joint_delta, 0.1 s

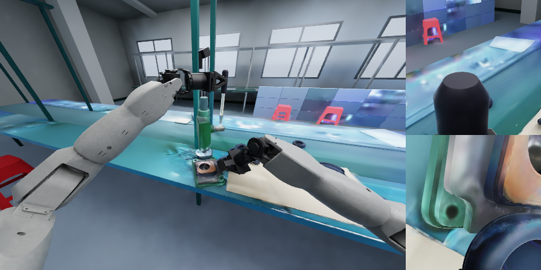R joints -54 -45 51 119 21 -35 80, 544 -59 108, 37 36 -86, 80 34 49, 17. L joints 76 39 -49 -97 81 33 13, 664 -22 476, 42 -91 0, -91 -42 -1, 25. Torso joints -555. Base. Camera 147 59 506, 88 1 -48, 0 -100 0

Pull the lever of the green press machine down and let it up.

R500500500506501491500485 L500500500500501500498495 B500500500
